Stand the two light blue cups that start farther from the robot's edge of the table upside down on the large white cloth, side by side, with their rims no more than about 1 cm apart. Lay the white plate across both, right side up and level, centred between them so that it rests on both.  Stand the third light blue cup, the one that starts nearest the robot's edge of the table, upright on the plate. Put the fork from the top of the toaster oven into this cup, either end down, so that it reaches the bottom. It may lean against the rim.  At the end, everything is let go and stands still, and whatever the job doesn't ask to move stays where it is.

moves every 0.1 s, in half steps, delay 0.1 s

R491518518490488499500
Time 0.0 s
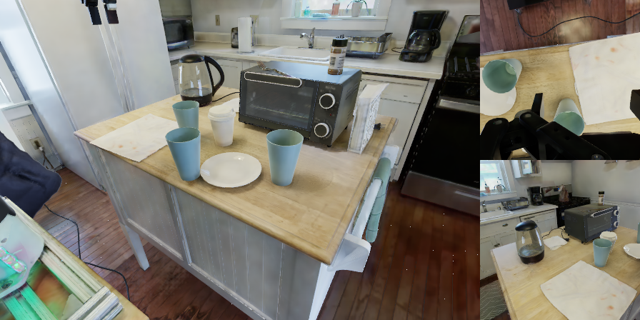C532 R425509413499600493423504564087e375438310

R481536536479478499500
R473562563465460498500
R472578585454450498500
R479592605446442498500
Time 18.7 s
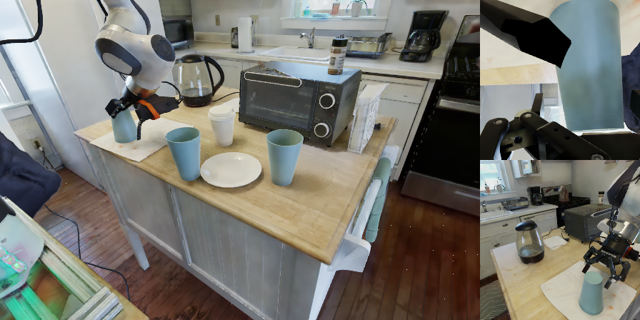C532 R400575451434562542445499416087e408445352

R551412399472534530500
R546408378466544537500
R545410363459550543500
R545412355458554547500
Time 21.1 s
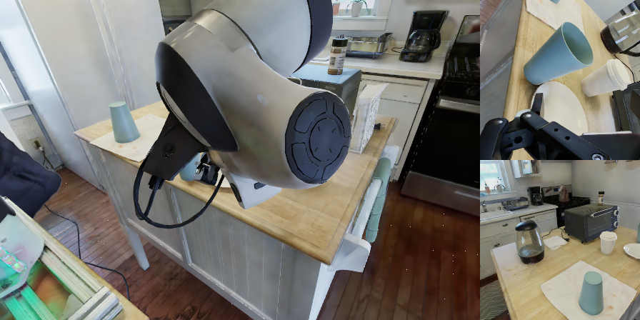C532 R489561362461544581543431558087e430449322

R661586490476544579500
R661586502476544579500
R653578518477542577500
R645570533479538577500
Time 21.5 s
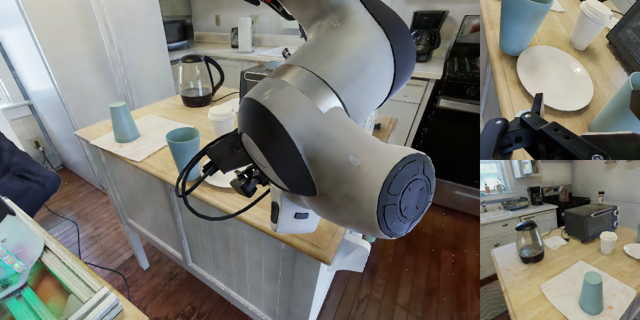C532 R512571362468543585578460549087e446462322

R623560542482532568500
R607552547485528560500
R568542531491516543500
R536536513494506528500
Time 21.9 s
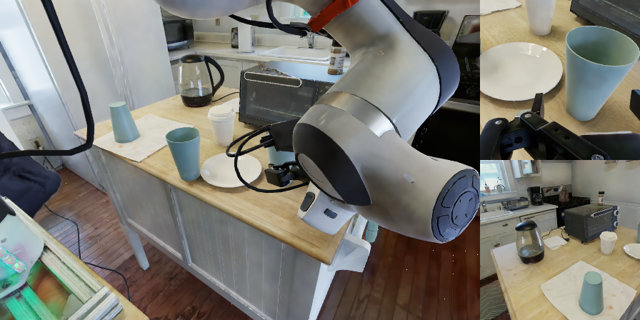C532 R531576369473542587594491534087e455474324

R515530499498500516500
R505524493500498511500
R499522491503498510500
R496522492503498510500
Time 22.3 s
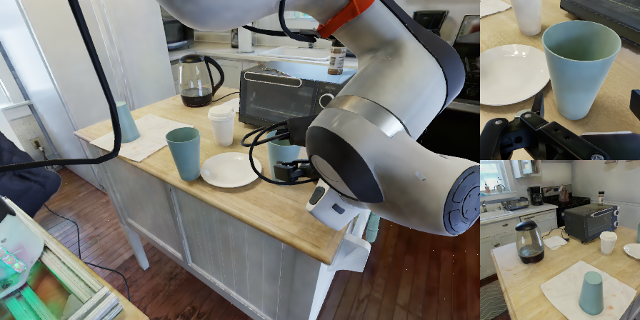C532 R534577371472542586595497532087e457478325

R497522490502498507500
R499516491
R500508494
hold
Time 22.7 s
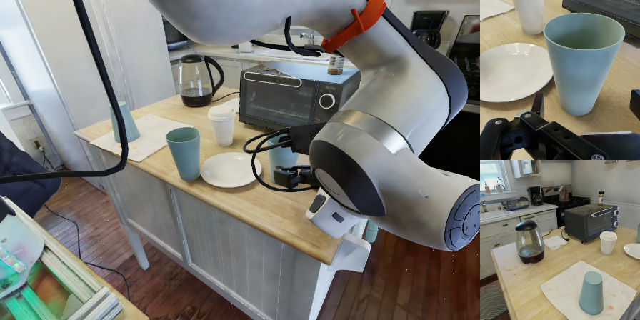C532 R534580370471540587595500532087e459481325

R500496500
R499494502
R497496501
R496498501
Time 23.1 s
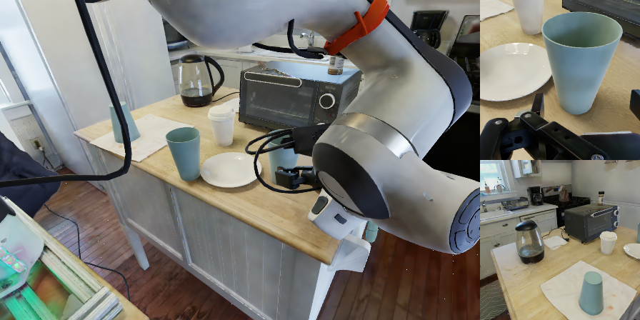C532 R534580370470540587595500532087e459482324

R496500501
R496500501
R496500501
R496500501
R496500501
R496498501
R496498501
R497498501
R497498501
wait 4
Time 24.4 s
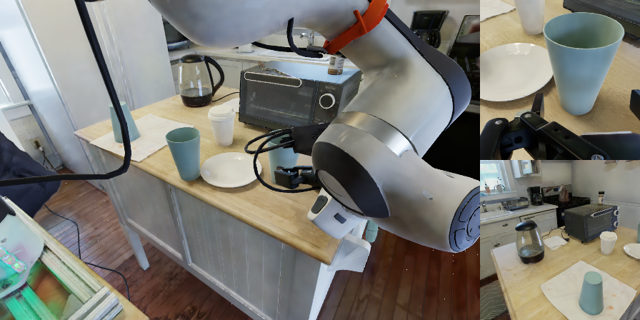C532 R534580370470540586595501533087e459482324

hold
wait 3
R498508516
R493514531
R487522553
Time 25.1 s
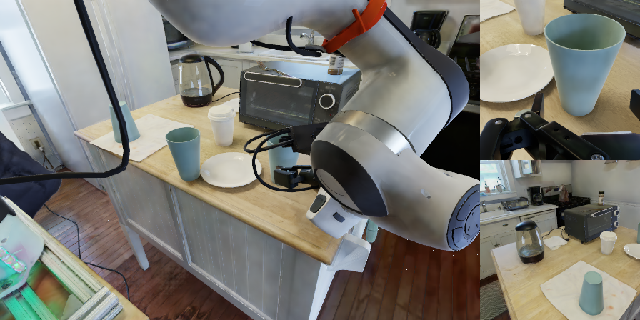C532 R533580371470540586595501533087e459481325

R481528570
R480530574
R482530574
R487522559
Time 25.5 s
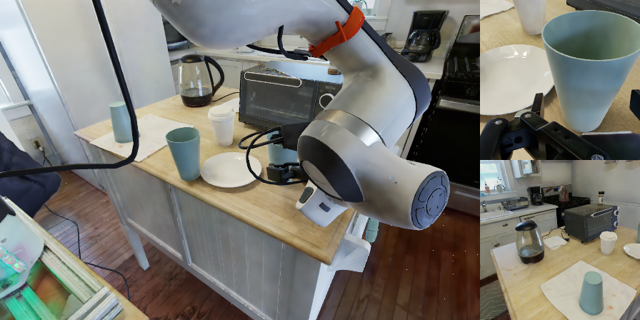C532 R530584380468542585594502534087e459481329

R492516546505504498500
R499508525505504498500
R505502510506504496500
R510500501506504496500
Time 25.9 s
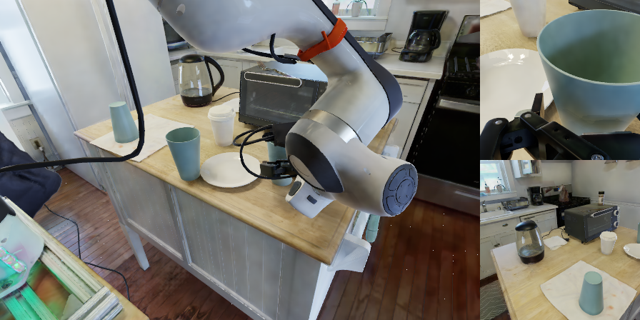C532 R527587388467542585594503535087e458481332

R511498500506506496500
R511498500506506496460
R511498500506504496460
R509498499503504497460
